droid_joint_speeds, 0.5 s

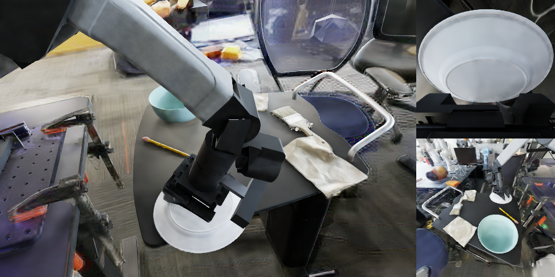R joints -19 158 112 -65 -10 25, 349 -72 24, -28 28 -92, -72 -70 1, 50. Camera 338 -426 422, 20 76 -62, 95 -31 -7

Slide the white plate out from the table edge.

[-0.01, 0.03, 0.06, -0.03, 0.01, -0.01, 0.32]
